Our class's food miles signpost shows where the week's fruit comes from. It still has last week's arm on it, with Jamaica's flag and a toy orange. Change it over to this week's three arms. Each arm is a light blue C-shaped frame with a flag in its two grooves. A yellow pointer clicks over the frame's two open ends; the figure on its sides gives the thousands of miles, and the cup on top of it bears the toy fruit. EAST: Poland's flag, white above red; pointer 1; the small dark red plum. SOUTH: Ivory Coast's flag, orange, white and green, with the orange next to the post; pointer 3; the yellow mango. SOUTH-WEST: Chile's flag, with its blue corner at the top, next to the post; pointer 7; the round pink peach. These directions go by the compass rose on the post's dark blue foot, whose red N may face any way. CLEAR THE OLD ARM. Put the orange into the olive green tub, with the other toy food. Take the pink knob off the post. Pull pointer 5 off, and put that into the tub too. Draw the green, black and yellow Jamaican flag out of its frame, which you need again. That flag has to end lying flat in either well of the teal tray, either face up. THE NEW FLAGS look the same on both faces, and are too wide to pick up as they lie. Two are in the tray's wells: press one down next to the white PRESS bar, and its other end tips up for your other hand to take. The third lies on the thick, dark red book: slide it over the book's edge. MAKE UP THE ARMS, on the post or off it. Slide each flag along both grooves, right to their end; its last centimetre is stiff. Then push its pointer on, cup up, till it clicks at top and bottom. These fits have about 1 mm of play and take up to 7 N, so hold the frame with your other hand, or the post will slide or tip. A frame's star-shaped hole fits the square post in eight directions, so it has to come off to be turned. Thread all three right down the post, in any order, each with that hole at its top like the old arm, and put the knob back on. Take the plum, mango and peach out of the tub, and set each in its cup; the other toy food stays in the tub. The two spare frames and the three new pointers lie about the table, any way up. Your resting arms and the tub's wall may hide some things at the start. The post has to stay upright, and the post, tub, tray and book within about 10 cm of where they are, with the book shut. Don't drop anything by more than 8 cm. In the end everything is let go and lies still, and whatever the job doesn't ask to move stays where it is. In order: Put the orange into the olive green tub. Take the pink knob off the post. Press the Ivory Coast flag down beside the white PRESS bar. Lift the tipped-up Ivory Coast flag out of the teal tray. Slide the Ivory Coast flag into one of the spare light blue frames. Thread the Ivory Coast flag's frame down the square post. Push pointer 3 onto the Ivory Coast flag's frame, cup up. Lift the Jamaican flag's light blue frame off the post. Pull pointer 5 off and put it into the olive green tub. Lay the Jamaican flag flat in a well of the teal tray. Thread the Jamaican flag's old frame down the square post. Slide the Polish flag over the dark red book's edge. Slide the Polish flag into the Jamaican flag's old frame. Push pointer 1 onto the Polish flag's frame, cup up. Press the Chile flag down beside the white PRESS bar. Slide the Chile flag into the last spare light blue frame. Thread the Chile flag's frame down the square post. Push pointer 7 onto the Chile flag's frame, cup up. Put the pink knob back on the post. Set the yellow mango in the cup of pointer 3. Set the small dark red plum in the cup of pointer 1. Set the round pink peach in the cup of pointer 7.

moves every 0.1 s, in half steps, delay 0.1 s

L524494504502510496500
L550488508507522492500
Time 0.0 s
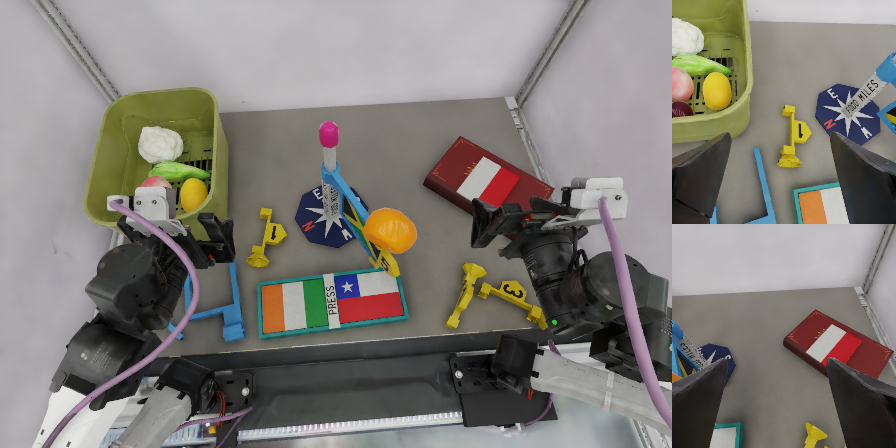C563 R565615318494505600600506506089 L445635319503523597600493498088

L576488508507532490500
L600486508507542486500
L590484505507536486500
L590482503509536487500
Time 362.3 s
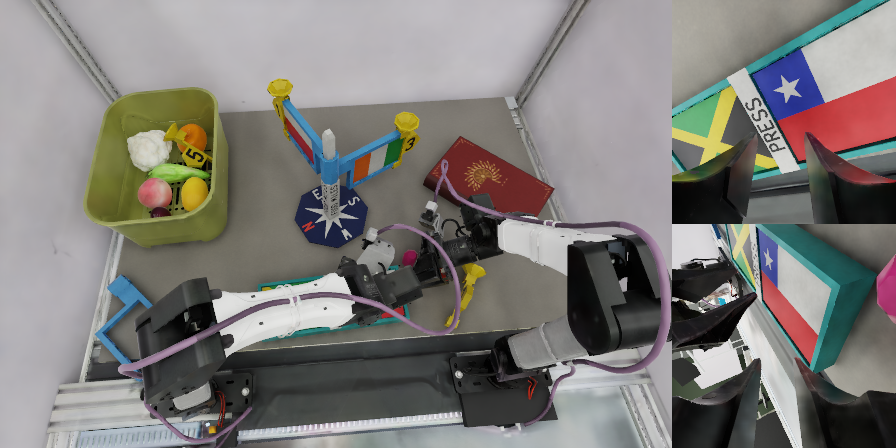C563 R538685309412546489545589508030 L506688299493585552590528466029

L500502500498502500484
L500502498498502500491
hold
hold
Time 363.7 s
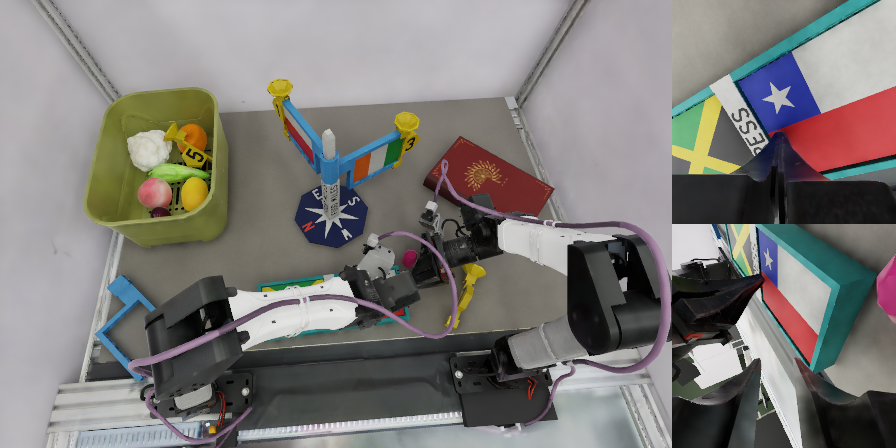C563 R538685309412546489545589508030 L507695300493585552589528465000

L498526502
L496530502
L494534500
L494534500
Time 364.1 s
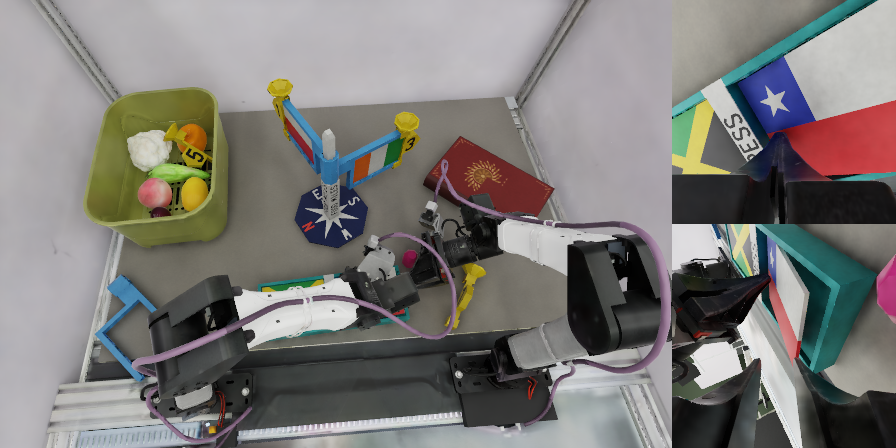C563 R538685309412546489545589508030 L507697300494585552589528465000

L494526500
L492520501
L492518501
L494516502
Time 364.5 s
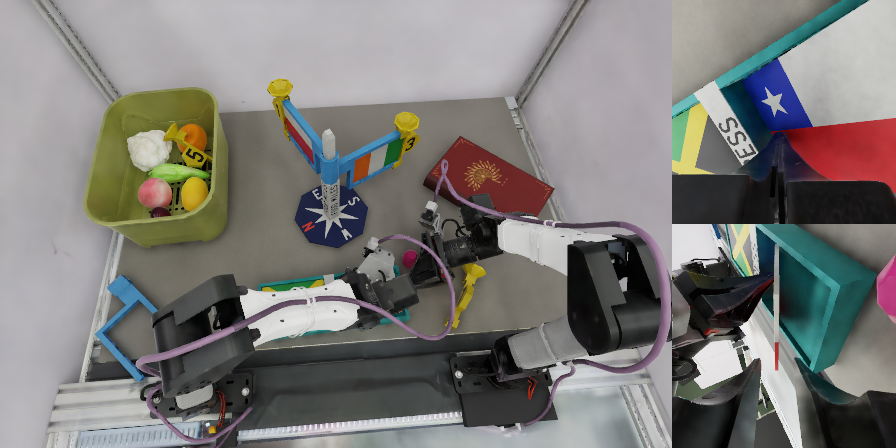C563 R538685309412546489545589508030 L507699300494585552589528464000

L494516500
L494516500
L494516500
L496516500
L498514498
L498514498
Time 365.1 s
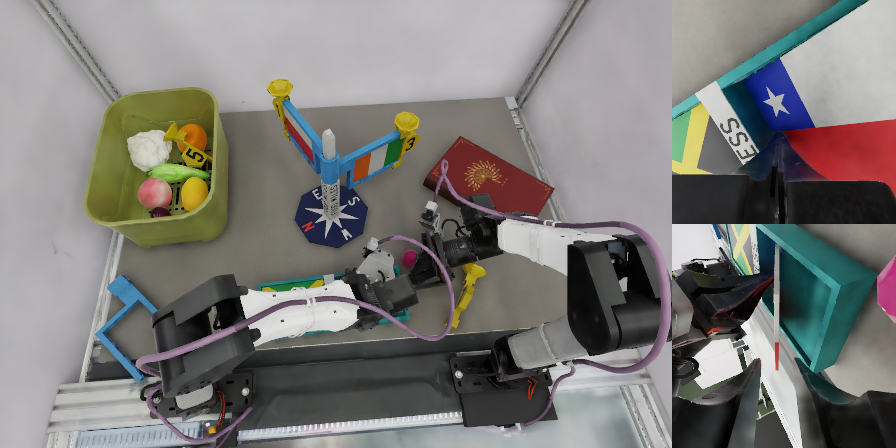C563 R538685309412546489545589508030 L507699300493585552589529464000

L498514498
L498514498
L498514498
L498514498
L498514498
L498514498
L498514498
L498514498
R486506497 L498514498
R472512494 L498514498
R476512494 L498514498
R472514498 L498514498
R473512506 L498514498
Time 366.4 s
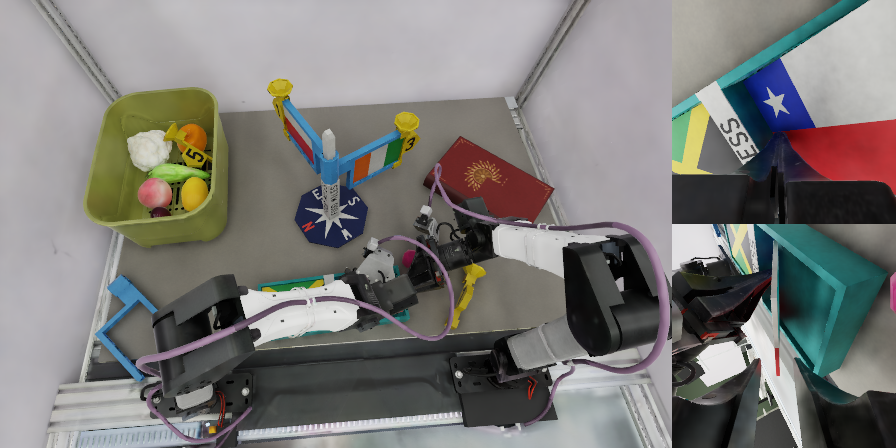C563 R535686307412546487545589505030 L507699300493585552589529464000

R472514504 L498514498
R478510504 L498514498
R481510507506502498500 L498514498
R483510509506502496500 L498514498
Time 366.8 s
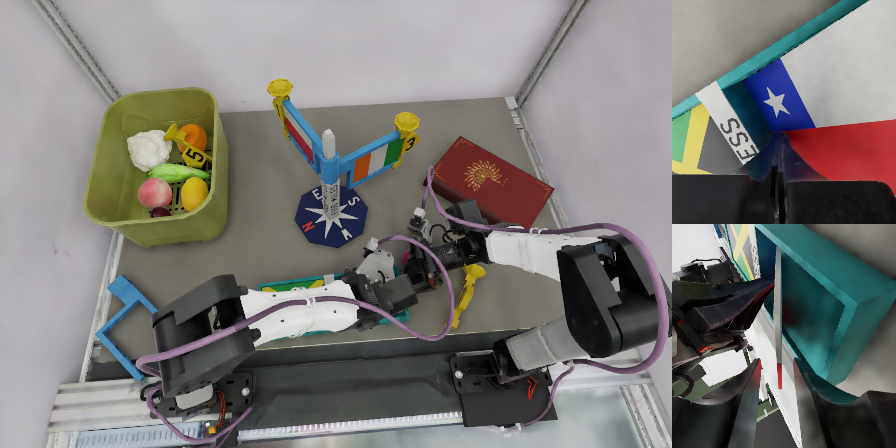C563 R532687307411545487544590505030 L507699300493585552589529464000

R482514505504500496500 L498514498
R482516503504500496500 L498514498
R482520503504500494500 L498514498
R488518503506502494500 L498514498
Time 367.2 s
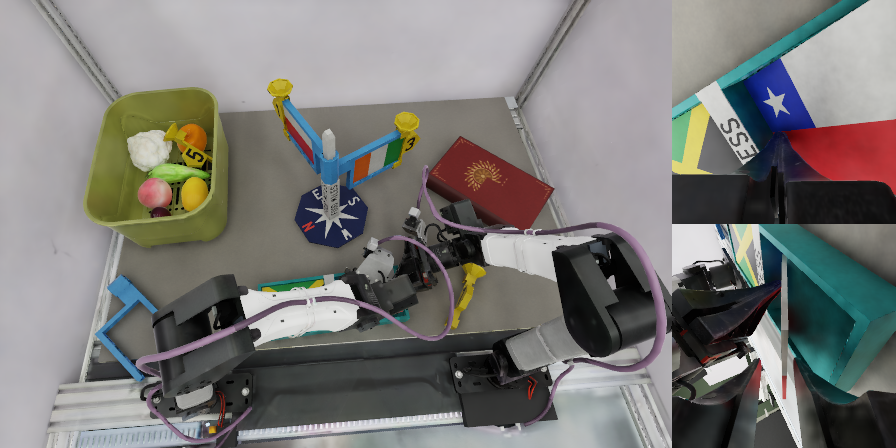C563 R529688307411544486544590505030 L506699300493585552589529464000

R494514506506502494500 L498514498
R497514508508504495500 L498514498
R499514508508502495500 L498514498
R499514508509502493500 L498514498
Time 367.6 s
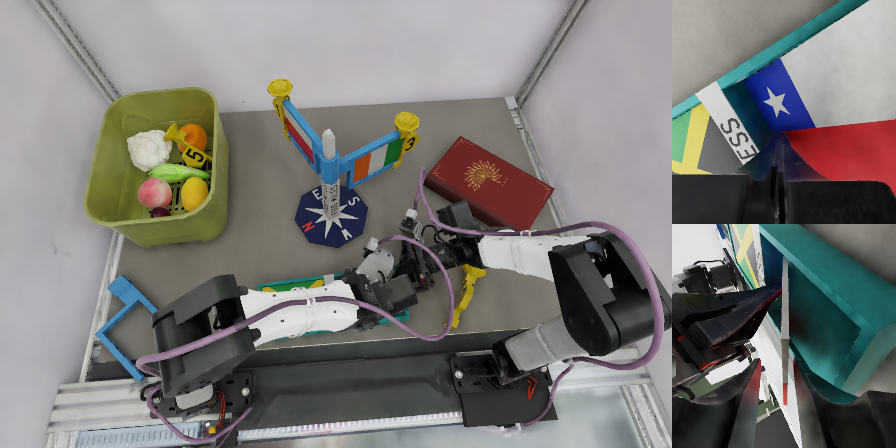C563 R528688306411543486543590505030 L506699300493585552589529464000

R499512508509502493500 L498514498
R500512506506502494500 L500514498
R500508504504500496500 L500514498
R502504502 L498514498
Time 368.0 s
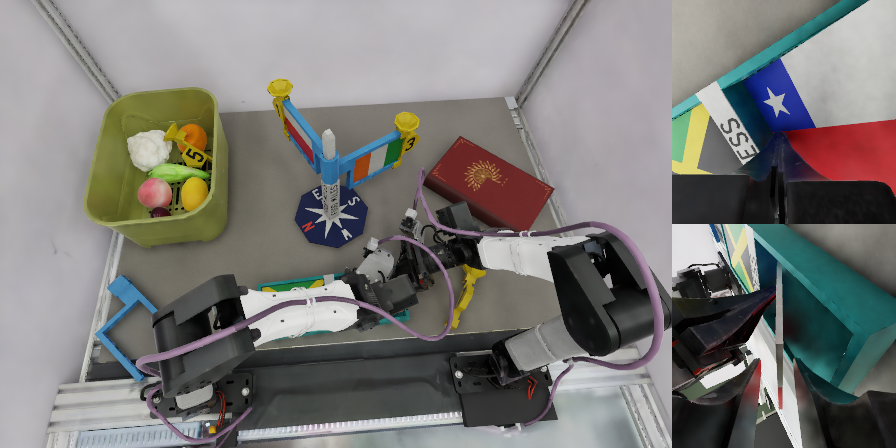C563 R528689307412546488545589507030 L506699300493585552589529464000

L498514498
L500514498
L500514498
L498514498
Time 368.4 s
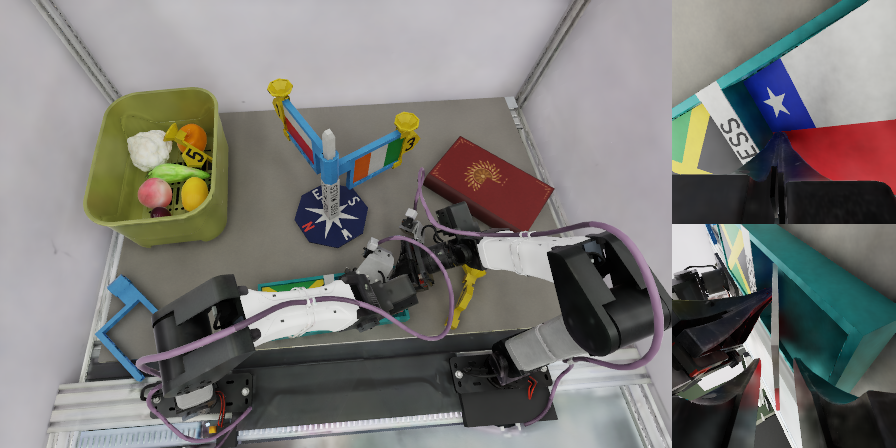C563 R528690307412547488546588507030 L506699300493585552589529464000

L500514498
R500498500500500500470 L498514498
R500498500500500500470 L500514498
R500498500500500500482 L500514498
L500514498
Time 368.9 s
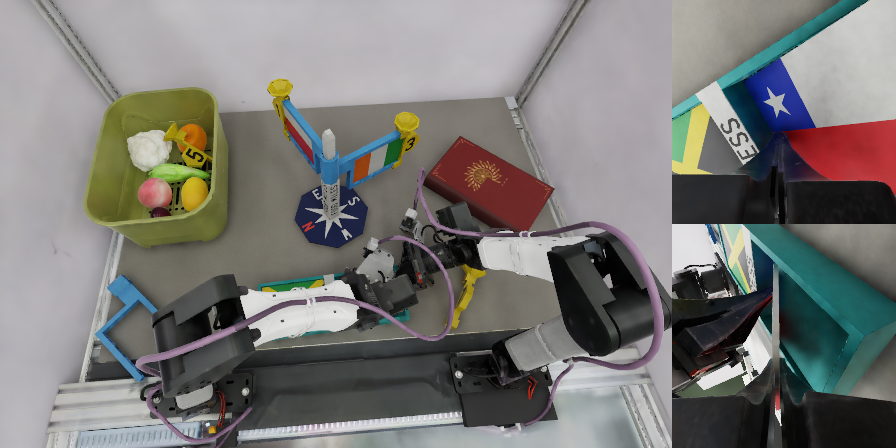C563 R528690307412546488546589507004 L506699300493585552589529464000

L500514498
L500514498
R507492492496498498497 L488500493496496504500
R513486483492498497497 L479486488493496508500
R519470487492498497497 L479458488493496508500
R525456488494498500497 L481432491495498508500
R527446494496500502497 L488406495496498504500
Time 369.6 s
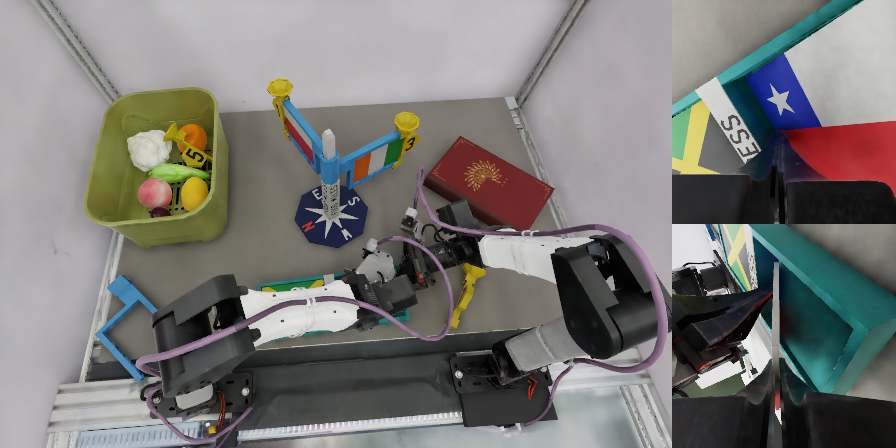C563 R530687307413548487547588508004 L506699299492586551588530464000

R524442500 L490386497496500500500
R518450501500502504497 L469388512492494497500
R512458505500502506497 L444398526490490497500
R508468501502502506497 L438422527490488499500
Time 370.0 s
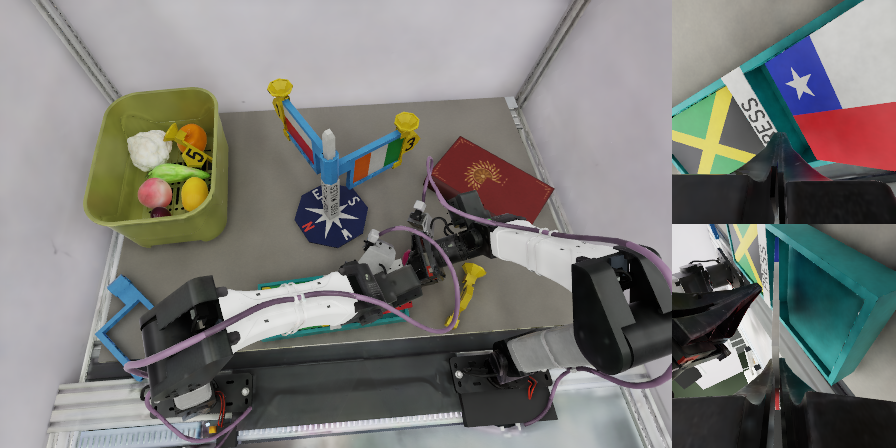C563 R532682308414549487549587507004 L505689300492587548589528464000

R504474504502502506497 L426440526490488503500
R502478504501500508497 L424452520488488501500
R500480506503500508497 L414456522488486501500
R499482508503502508497 L431462513490490501500
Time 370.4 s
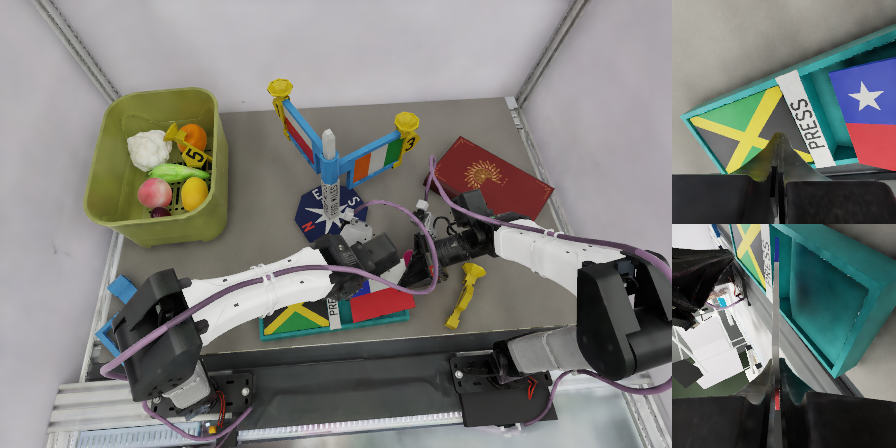C563 R533681307414549487549587507004 L495683306488590543592526472000

R497482508501502508497 L423468508490490503500
R497482508501502508497 L417474504490490503500
R498482506501502508497 L403476505488486501500
R498484504502500506497 L395470512490480499500
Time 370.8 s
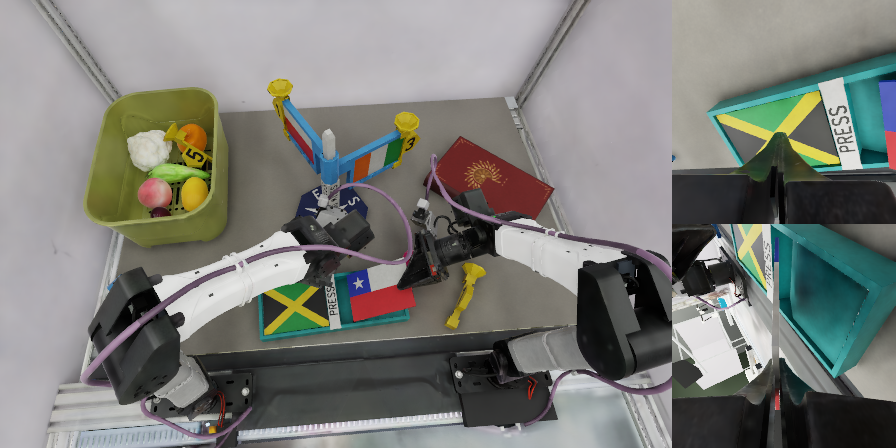C563 R534680308413548488548587507004 L483682310484592537595524480000

R498488502 L397468510492480497500
R498494500 L401470507492482497500
L430476497494490500500
L430476495496488498500
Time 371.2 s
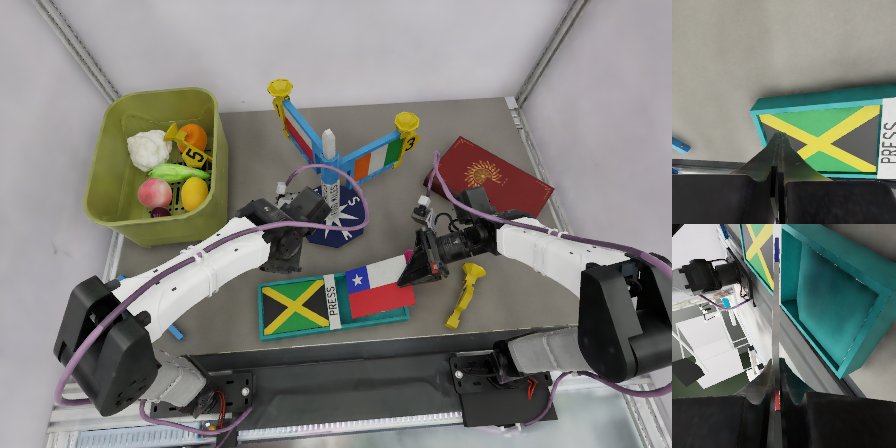C563 R533678308412547488546588508004 L468679315481593532597522493000

L426476494496486496500
L410476497498480494500
L428474501500484496500
L434476499504486496500
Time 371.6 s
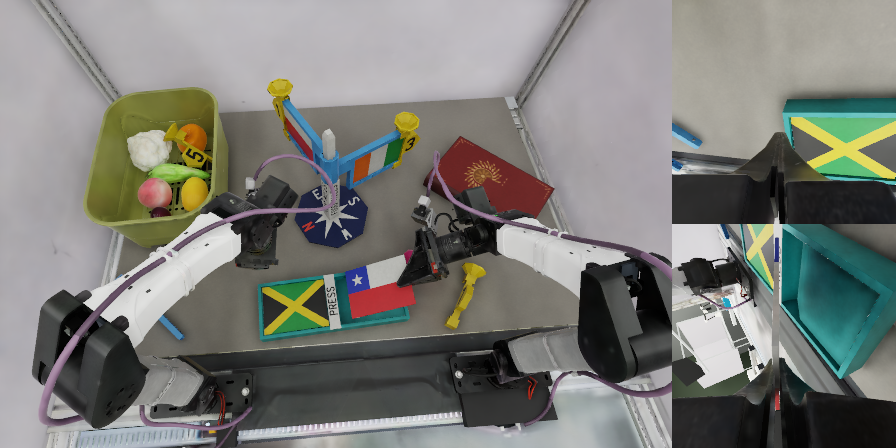C563 R533678308412546488546589508004 L456678316480594529598520505000

L432478497504486496500
L416478500506478494500
L432476503508482495500
L437476505512484495500
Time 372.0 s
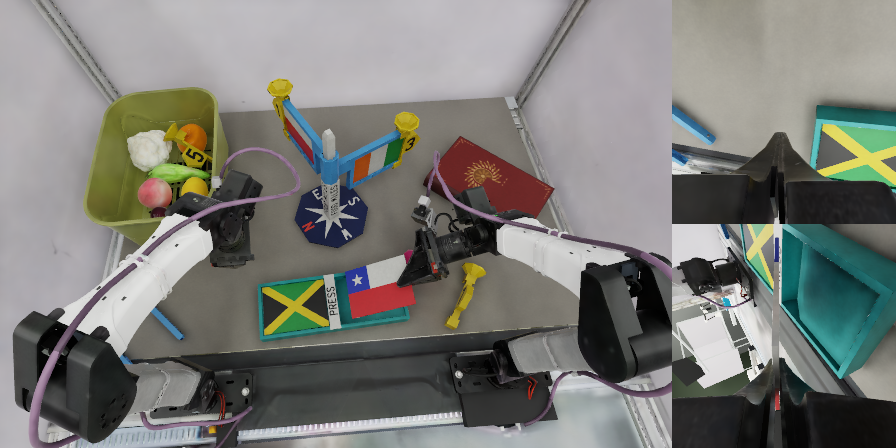C563 R533678308412546488546589508004 L446677317478594527597518515000

L436478503514484495500
L419480504516478495500
L407478505520472498500
L411478505524474498500
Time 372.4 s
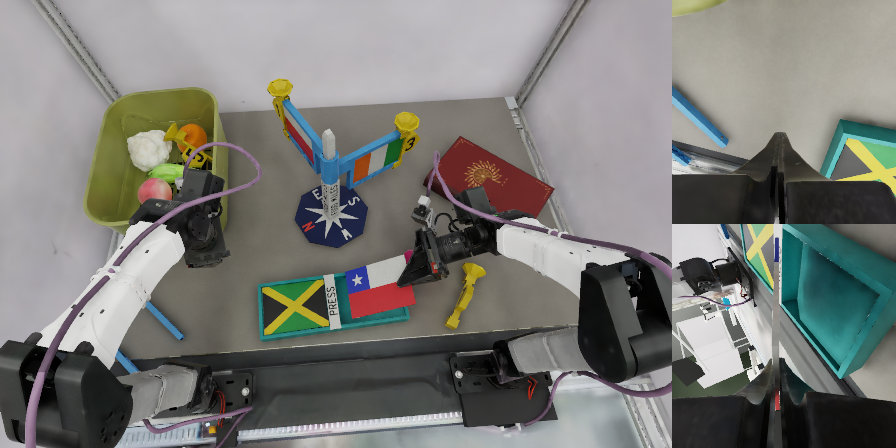C563 R533678308412546488546589508004 L435677317476593529595515529000

L417480506524478500500
L415484506524478500500
L415486506524478502500
L413490506526478502500
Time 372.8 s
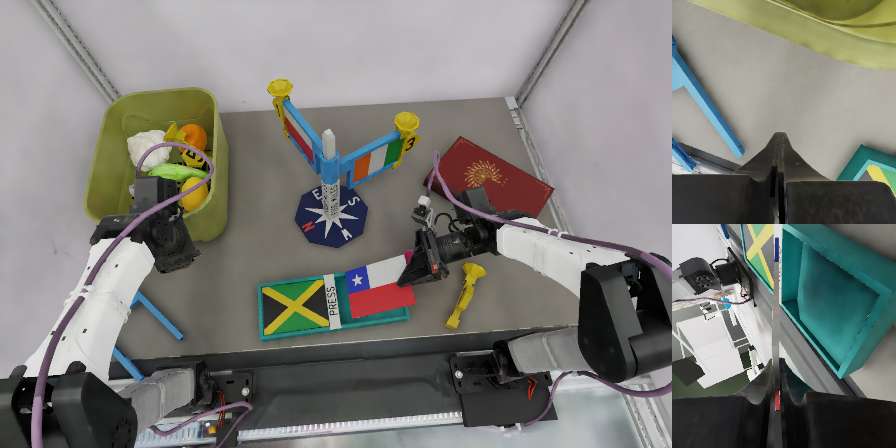C563 R533678308412546488546589508004 L418676316471590533587511547000

L414496502526480504500
L414500502526482506500
L413504504526482506500
L439496509522490506500
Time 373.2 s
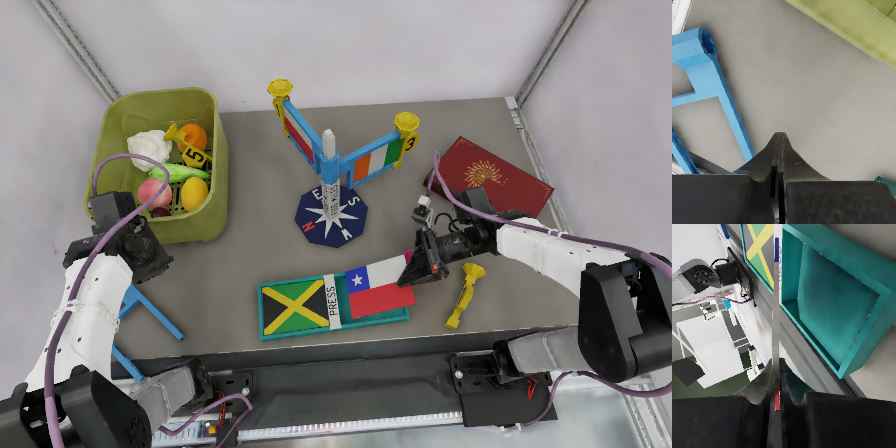C563 R533678308412546488546589508004 L404680314465587534579508561000

L441502506520492505500
L442508498517492507500
L437520487514488505500
L441514488512488505500
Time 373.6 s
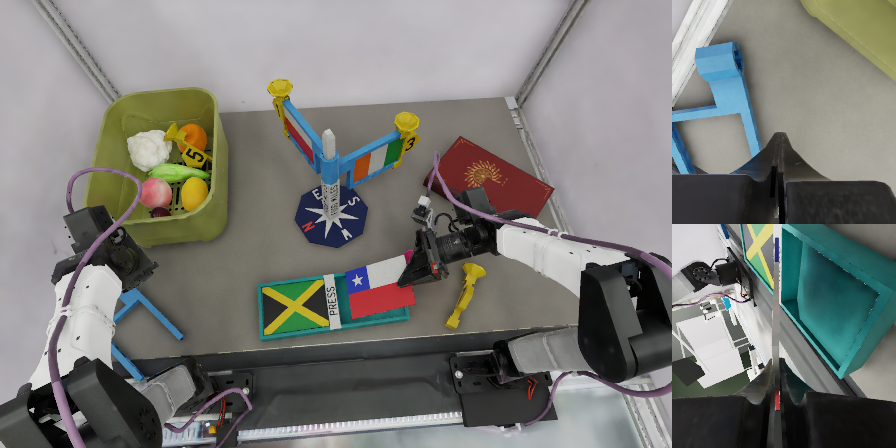C563 R533678308412547488546589508004 L395685310461586534573506569000

L452510496512492505500
L464510499512496505500
L470512496510498505500
L474508496508498505500
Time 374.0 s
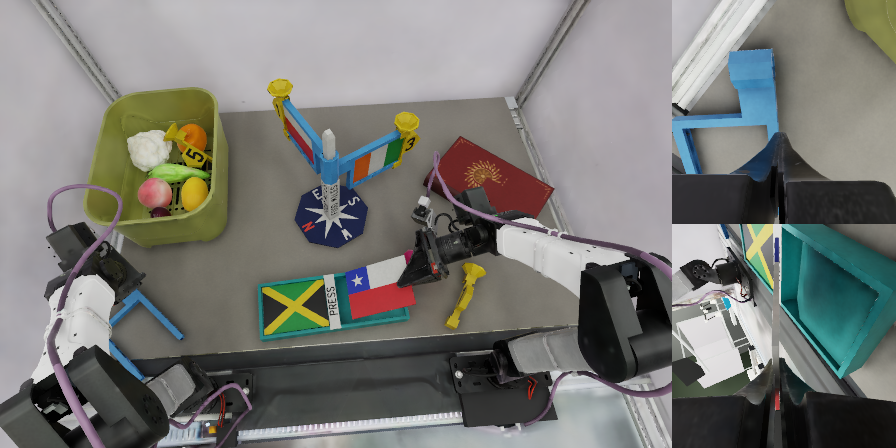C563 R533678308412547488546589508004 L390688308459585534568504573000

L476502500508498505500
L479498506508500505500
L484498505506500502500
L486498503
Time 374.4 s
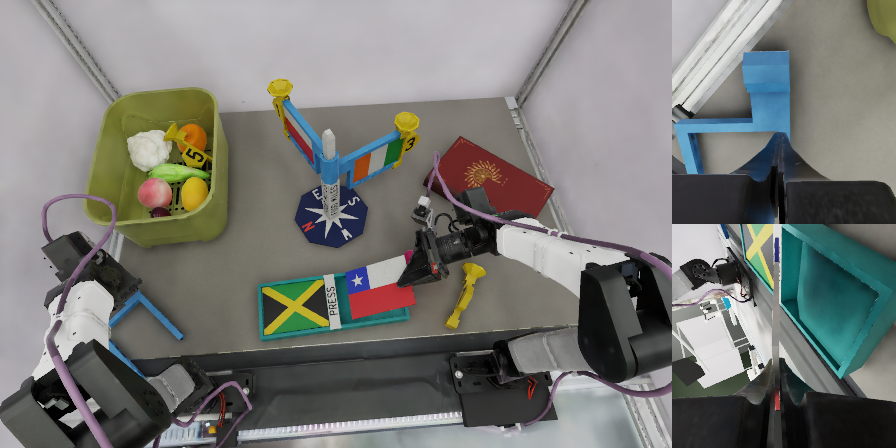C563 R533678308412547488546589508004 L387691306457584533566504575000

L488500499504500502500
L488502497
L490500499504500502500
L490496503
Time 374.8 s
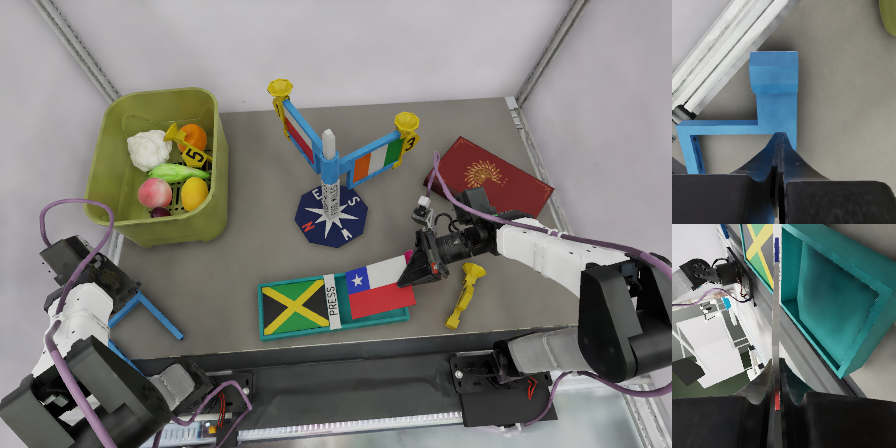C563 R533678308412547488546589508004 L386692304457584533565504576000

L491492507
L493490508
L495490508
L496490506
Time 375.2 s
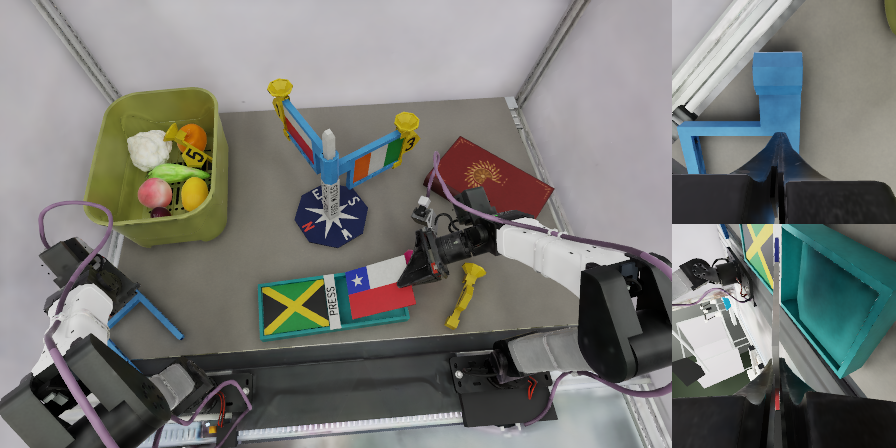C563 R533678308412547488546589508004 L386693304457584533565503576000

L496490506
L496490506
L496490506
L496492504
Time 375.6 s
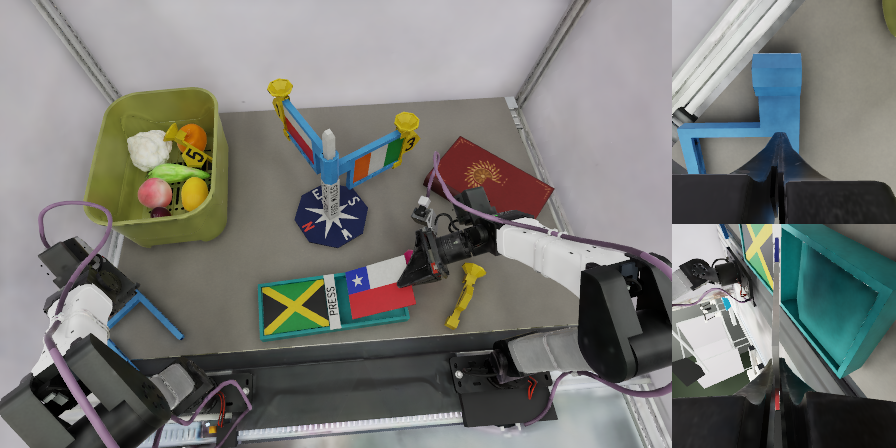C563 R533678308412547488546588508004 L386693305457584534566503575000

L496492504
L496492504
L498492504
L498494504
L498496504
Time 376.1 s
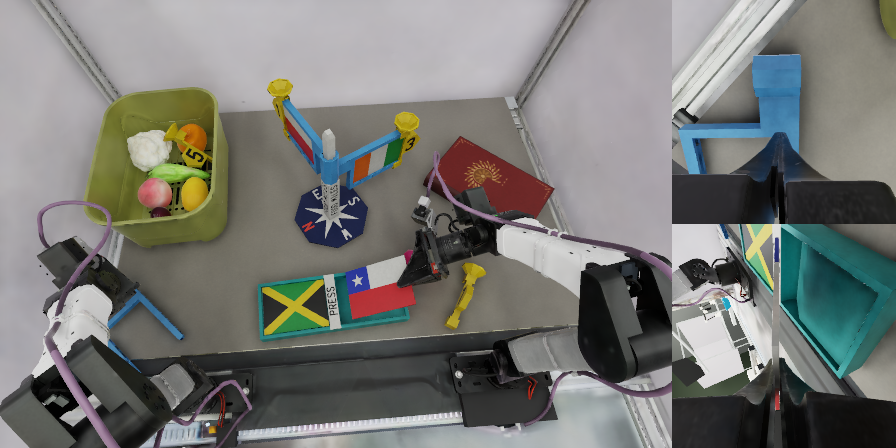C563 R533678308412547488546588508004 L385692305457583534566503575000

L498496502
L498496502
L498496502
L498496502
L498496502
L498498502
L498496502
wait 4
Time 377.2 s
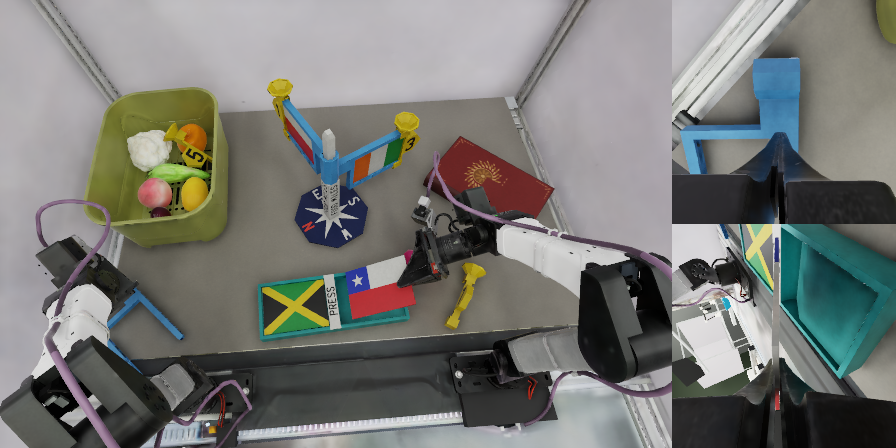C563 R533678308412547488546588508004 L385692305456583535566503575000

hold
L502502498498500498540
L502502498498500498540
L502502498498500498540
L502504498498500498518
L504506496498500498514
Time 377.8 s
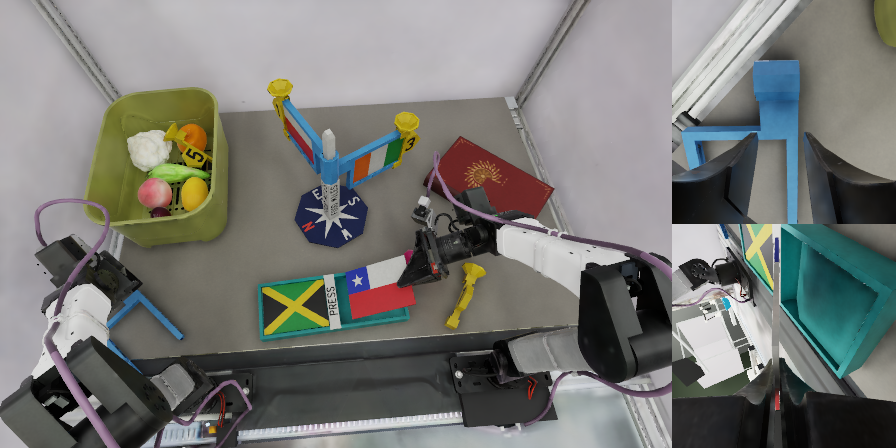C563 R533678308412547488546588508004 L385691305456583535566503575049

L504506496498500498507
L504504496
L504504498
L502504498
